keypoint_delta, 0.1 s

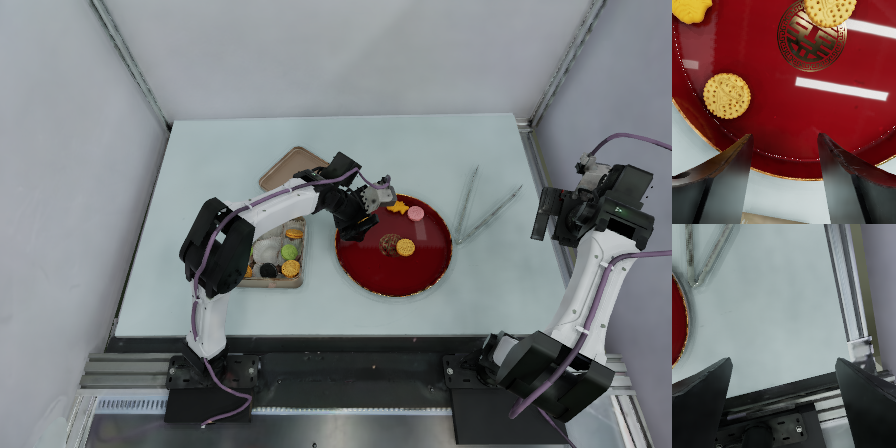R 427 738 397, 15 82 55, 96 0 -27, 85. L 28 887 510, 57 81 9, 19 -2 -98, 53. Camera 967, -3 86 51, 100 3 0

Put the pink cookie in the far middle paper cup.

R500500500500500500500500500 L545512521522486525513483514
